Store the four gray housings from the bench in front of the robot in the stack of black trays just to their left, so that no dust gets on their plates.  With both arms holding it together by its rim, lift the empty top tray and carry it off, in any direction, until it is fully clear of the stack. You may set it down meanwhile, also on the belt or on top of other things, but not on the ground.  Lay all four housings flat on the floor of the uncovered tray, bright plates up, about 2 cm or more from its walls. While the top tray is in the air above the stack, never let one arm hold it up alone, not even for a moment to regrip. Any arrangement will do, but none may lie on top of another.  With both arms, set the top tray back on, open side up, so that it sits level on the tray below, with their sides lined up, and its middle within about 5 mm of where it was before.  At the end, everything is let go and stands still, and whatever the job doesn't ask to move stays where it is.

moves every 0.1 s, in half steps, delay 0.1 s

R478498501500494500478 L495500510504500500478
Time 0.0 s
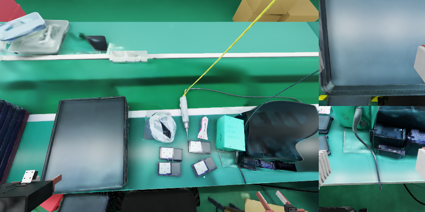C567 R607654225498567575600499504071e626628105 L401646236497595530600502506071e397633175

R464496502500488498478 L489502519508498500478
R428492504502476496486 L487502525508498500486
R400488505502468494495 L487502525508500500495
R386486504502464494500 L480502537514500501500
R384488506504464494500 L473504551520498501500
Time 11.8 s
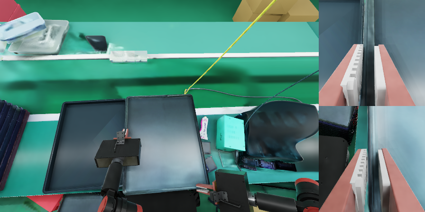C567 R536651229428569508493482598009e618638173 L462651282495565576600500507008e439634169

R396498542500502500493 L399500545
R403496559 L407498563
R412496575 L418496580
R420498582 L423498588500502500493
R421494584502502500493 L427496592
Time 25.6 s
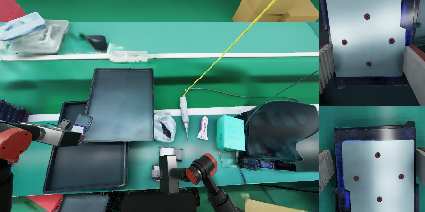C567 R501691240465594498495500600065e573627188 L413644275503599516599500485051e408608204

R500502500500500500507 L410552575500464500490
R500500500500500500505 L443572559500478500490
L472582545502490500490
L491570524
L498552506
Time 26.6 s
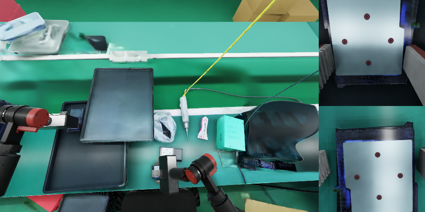C567 R501692240466594498495500600072e573627188 L396668291499599517600500508059e403601208

hold
hold
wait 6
R500482500 L500480500
R502464500 L500458500
R534462504500494498500 L504434492
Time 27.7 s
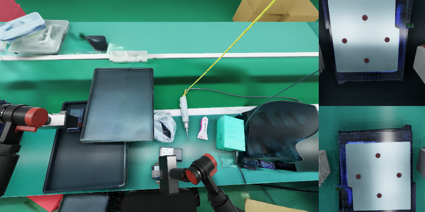C567 R501690240465594498495500600072e574628188 L397665291499599517600500508069e403601208

R566464510500490496500 L507420482
R599470517500488496500 L532422460500514500500
R617474520500484496500 L555428439502524498500
R627482521500482494500 L578460430502534496500
R625484519502482496500 L598484431502542496500
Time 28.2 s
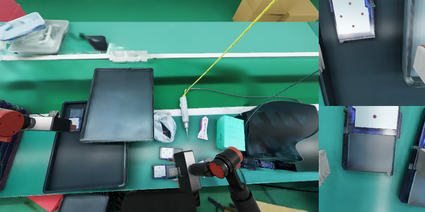C567 R522682243469595494483500598072e586629192 L405646282502598519600499496069e405605206

R625486519502484496500 L608504434502546496500
R627488521500484494500 L611512438504546496500
R625492521500484494500 L611522440504546496500
R625494521500484496500 L611526442504548496500
R599504515500488496500 L611530444502548496500
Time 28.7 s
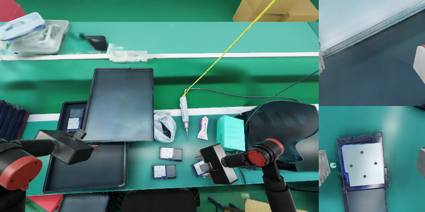C567 R555679248474596491466500594072e604629195 L433647265513597520589497455069e413618197

R573512512500492498500 L613532448502548496500
R536526504 L613536450504548496500
R512536501 L611538450504548494500
R500522500 L611542452502548494500
R500506500 L611544456502548496500
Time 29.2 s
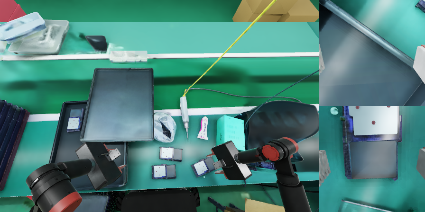C567 R568683250475596489461500592072e613628195 L463656252524596515560497420069e421625190

L608546458504546496500
L608550458504546496500
L606556462504546496500
L606558466504546496500
L581562480502534496500
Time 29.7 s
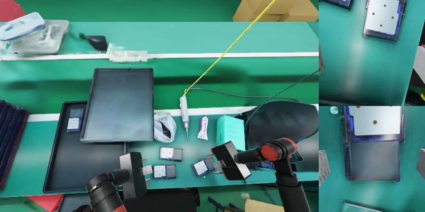C567 R568684250475596489461500592072e613628195 L491669242532595506520499402069e428627187

L558564493502524498500
L528554499500512500500
L506544502
L500524500
L500506500
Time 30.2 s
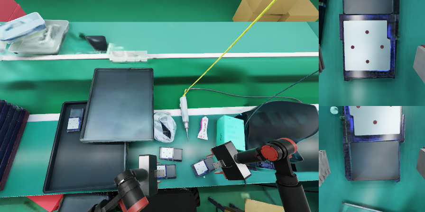C567 R568684250475596489461500592072e613628195 L502683240534594501505500400069e432627186

hold
hold
R504516500 L494516498
R506532500 L488534495500498498500
R504536500 L492540496
R502534500 L496540498
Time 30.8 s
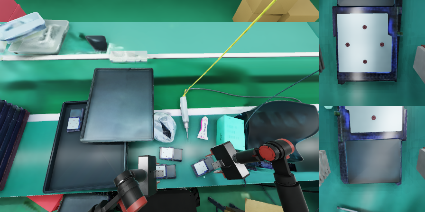C567 R568688250475596490461500592072e613629194 L501687240534594502506500400069e431628185

R500526500 L500530500
R500520500 L500520500
R500510500500500500460 L500510500502500500460
R500502500500500500460 L500504500500500500460
R500500500500500498460 L500500500500500500460
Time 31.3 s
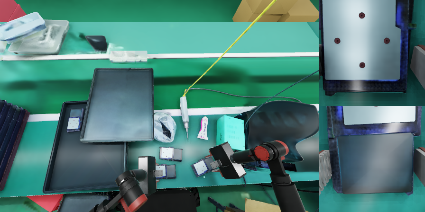C567 R569693250475596490461500592065e612630193 L501693240535594502506500400065e430629183

R500500500500500500460 L500500500500500500460
R500500500500500500460 L500502500500500500460
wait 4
R498480500 L500478500
R496462498 L500456500
R460462490500508500490 L492422500
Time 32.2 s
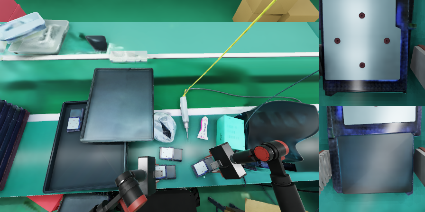C567 R568691250476597489461500592065e611630193 L501690239534594502506500400065e430629184

R423466482502516500490 L486394501
R389478472502518502490 L458394502
R374488467500522500490 L432400502
R366496465500522500490 L404424501
R366500467500522502490 L390444502
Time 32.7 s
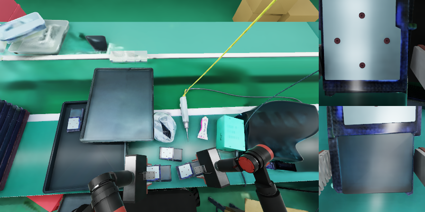C567 R544684244475597494478500597065e599631191 L490665239535594502505500400065e425627188

R378510467500520500490 L380464502
R389516472500518500490 L376474501500498502490
R427526480500512500490 L374484501
R460532490 L374490501
R486530495 L372498499
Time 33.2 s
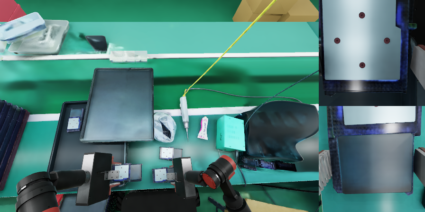C567 R518689238474597498493500600065e582632187 L458657240534594502506500400065e406627187

R496524498 L372502499500498500490
R500514500500502500514 L372508499
R500504500500502500507 L374512499
R500500500500500500505 L372516499
L374520499500496500490
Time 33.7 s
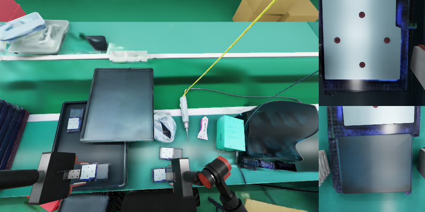C567 R517693237474597498494500600072e581632186 L424659240534594503506500400065e386626180

L390524500
L406526499
L440530499
L470534500
L490528499
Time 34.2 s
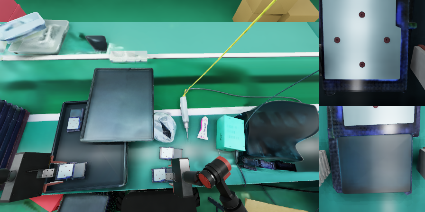C567 R517693237474597498494500600072e581632186 L401666240534594503508500400065e375624173

L498522500
L500512500500500500514
L500504500500500500506
hold
hold
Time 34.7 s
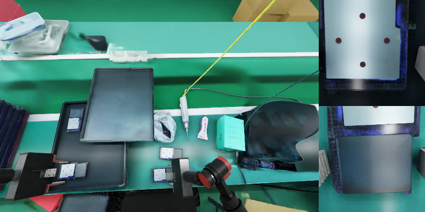C567 R517693237474597498494500600072e582632186 L400670240534594503509500400072e375624172

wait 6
R500482498 L500482500
R500466498 L502466500
R513452517499504518500 L534462500
R524442537500508534500 L564464499
R542450576501514550500 L598470497
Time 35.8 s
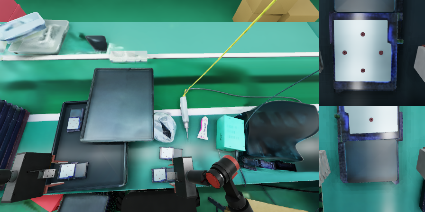C567 R518684240465594499496500600072e584632186 L405664239534594503509500400071e377624175

R549458601501516564500 L616474496
R547482595499514552500 L624480497500504500500
R532502576500510538500 L624484497
R514522539501506518500 L626486497
R503536512 L626488497
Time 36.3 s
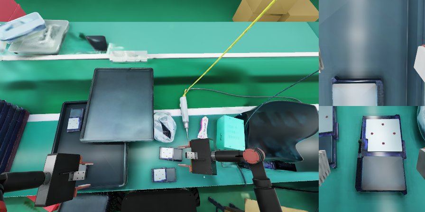C567 R528680260430571504506500600072e596633188 L435658238534594502507500400071e393627182

R500522500 L626492497
R500506500 L626496497500504498500
L626502497
L626506497
L626514497
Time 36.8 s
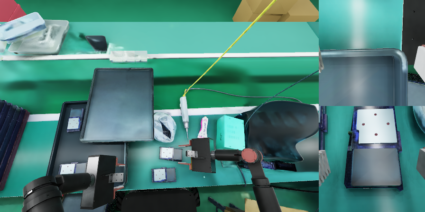C567 R528683261430571505507500600072e597633188 L468657237534594502506500400071e413628187

L624520497
L616538496
L608556496500502500500
L572582496
L542600498
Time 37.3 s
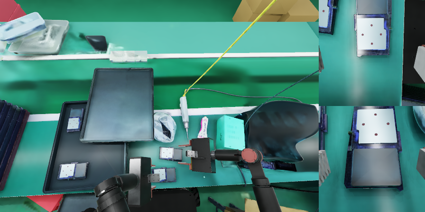C567 R528683261430571505507500600072e597633188 L499668237535594502505500400071e430626187

L514584497
L504558498
L500528500
L500508500
hold
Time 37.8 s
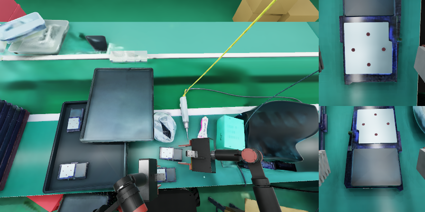C567 R528683261430571505507500600072e597633188 L502683237535594502505500400071e431629183

hold
R502516500500502500500 L492516496
R504532500500504500500 L484532491500498500500
R502536500 L488540491
R500536498 L496540498
R498526500 L500530500
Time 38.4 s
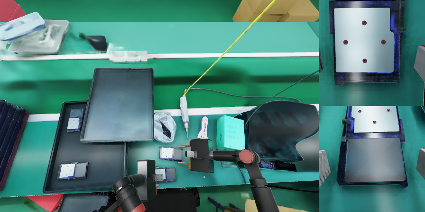C567 R529689261430571506508499600072e597633187 L501689236535594502506500400071e429631181

R500518500 L500522500
R500510500500500502460 L498512500500500500460
R500502500498500502460 L498502498500500500460
R500500500498500500460 L500500500500500500460
R500500500500502500460 L500502500500498500460
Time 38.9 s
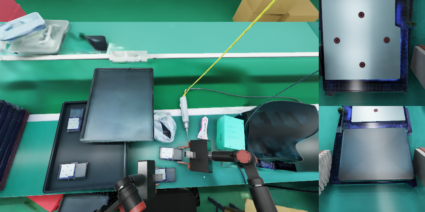C567 R528692261429570506508500600065e596633188 L500693236535594502506500400065e429631181

R500500500500502500460 L500500500500498500460
hold
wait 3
L500478500
L500456500
R500480498 L488422503500494500490
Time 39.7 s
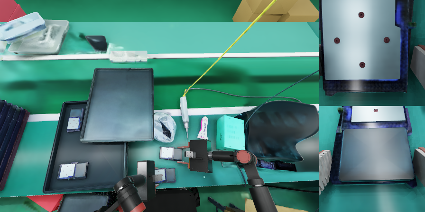C567 R529692261429570506509500600065e596634187 L500691235534594502507500400065e429631181

R500462496 L476394509500488500490
R493432480 L445394515500476500490
R484408465500502500490 L423404520502466500490
R456408458502506500490 L405420523502458500490
R430416454502510500490 L397430523500454500490
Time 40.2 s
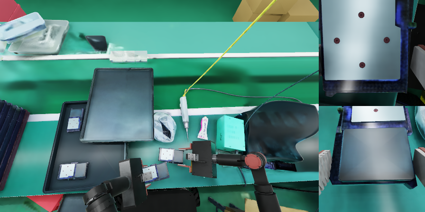C567 R526676256429570508511500599065e595635183 L487665239533594509528500404065e426630183

R406432455502512500490 L389442524500450500490
R394444462502514500490 L386446526500448500490
R386456468500514500490 L382454528500448500490
R381464474500516500490 L380458528502448500490
R377474477502516500490 L378464528500446500490
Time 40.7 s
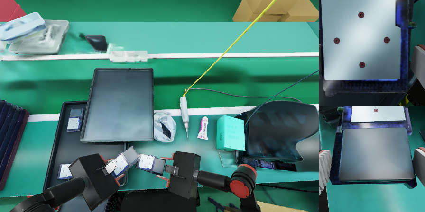C567 R500661246431571517524501597065e580636176 L457651245526594523569499427065e419631183

R375478479502516500490 L378468528500444500490
R375486485500518500490 L376474527500444502490
R372490489502516502490 L374482527500444502490
R372498495502516502490 L374494529502444500490
R374506501502518500490 L374506529502444500490
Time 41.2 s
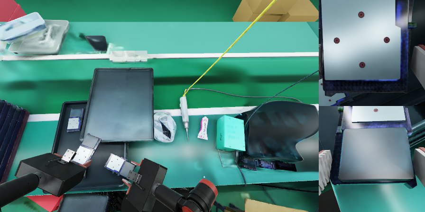C567 R468658242435570528541501591065e561629171 L424645253510594533596500472065e412629184

R395522512502514500490 L389536524500450500490
R417532520502508500490 L403560519500456500490
R457536520e486470537 L443580509498476500490
R483532519e502486532 L478590503500490500490
R497526514 L494574500
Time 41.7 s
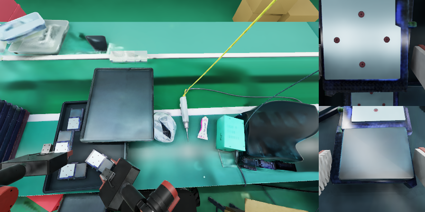C567 R447666246438570534549501587065e549618176 L401658258498594534600500508065e406632179

R500520506 L498554498
R500510504500500500514 L500534500
R500502502500500500507 L500522500
R500500500500500500505 L500512500500502500514
L500504500500502500506
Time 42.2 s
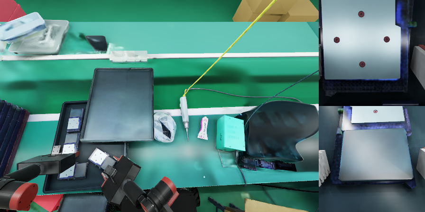C567 R447670247438571535549500587072e550618178 L401669258498594534600499508065e407636173

hold
hold
hold
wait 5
R500476500 L500480500
R500454500 L500460500
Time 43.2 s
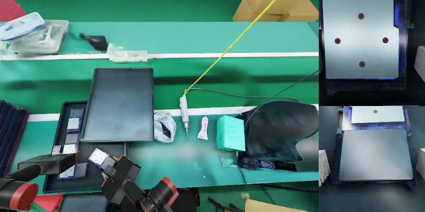C567 R447669247438571535549500587072e550618179 L401669258498594534600499508071e407635174

R510444509502496500464 L504440530506500500464
R521442515504492498464 L511430559512500501464
R556450539508478498473 L515436589520502501474
R587458561512464497485e568512570 L518448609524502501486
R604470574512460497494e578502582 L520458617524502501495
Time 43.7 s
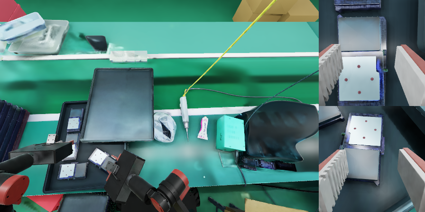C567 R454655253434569530537496593040e554618184 L403655272497590544600499507039e407630183

R608474578514458497500 L522464619524502501500
R604480574514460497500 L522470621526502501500
R600486571512462497500 L522474621526502501500
R571500552508474496500 L522480621526502503500
R544510532504486498500 L521482623526502503500
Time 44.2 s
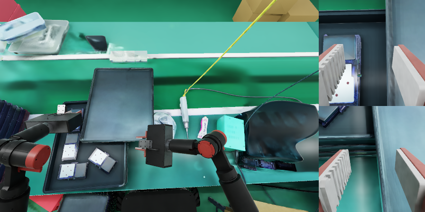C567 R481650271429569513501482598037e571614203 L408647304497577563600500505036e409621193

R517510511502494500500 L520496613524504501500
R506502504 L518506605522504501500
L511522565514500501500
L506528530508500500500
L503522510
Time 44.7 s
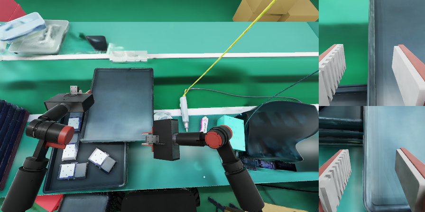C567 R485652274429570511497480598037e574612206 L412649328497565576600500503036e411613201

L502506502
hold
hold
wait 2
R502512500500500500484 L500514500500500500484
R502526500500500500484 L500526500500500500484
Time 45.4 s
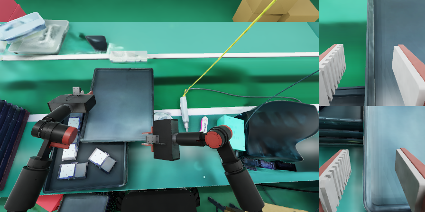C567 R485652274429570511497481598033e574612206 L413651329497564577600500503032e412613201

R500530500500498500491 L500530500500500500492
R500528500 L500528500
R500522500 L500522498
R500516500 L500518498
R500508500500500500479 L502510500500500500478
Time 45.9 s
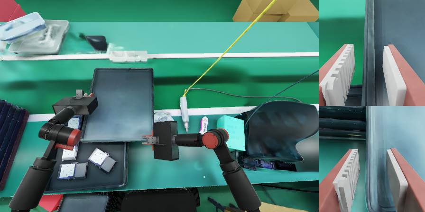C567 R485659274429570511496481598022e574613205 L413657329497564577600500503022e412614200

R500502500500500500479 L502502500500500500479
R500500500500500500488 L500500500500500500488
R500498502502500500493 L500500500498500500493
R500500502500500500493 L500500500500500500493
R500500500500500500493 L500500500500502500493
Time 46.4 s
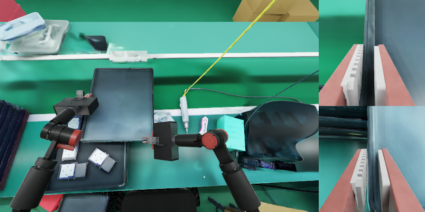C567 R485659274429569511496481598008e574613205 L413658329497564577600500504008e412614200

hold
hold
hold
hold
R500492500 L500494500
R500486500 L500488500
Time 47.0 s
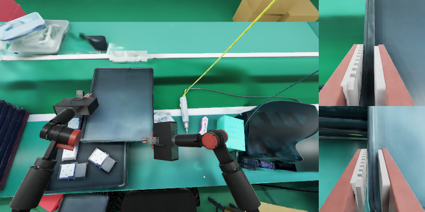C567 R485659273429569510497482598008e574613205 L413658329498564576600499503008e412615200

R496472496 L496472494
R492458492 L493458490
R474468459 L470470454500498500493
R456486426500498500493 L450486421
R447496411 L443502405500496500493
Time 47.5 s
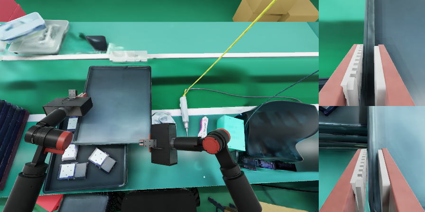C567 R481652267429569510496481598008e572615202 L409651322497564577600500504008e409619196

R445498413500496500493 L441504405
R445498413 L441502405
R445498413500496500493e465524444 L439502405498496500493
R445498411e463520444 L441504405
R445496411502496500493 L441500405
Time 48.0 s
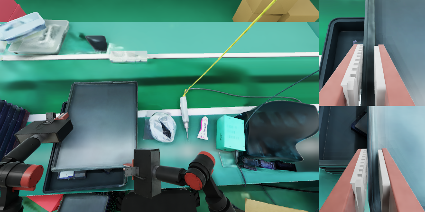C567 R467652244429570508494482598008e565623189 L393651297495565576600500507008e400633176

R448502417 L445504409500498500493
R452508423 L448510415
R472516454500498500493 L469520450
R491522485 L491526485
R500520498 L498520498
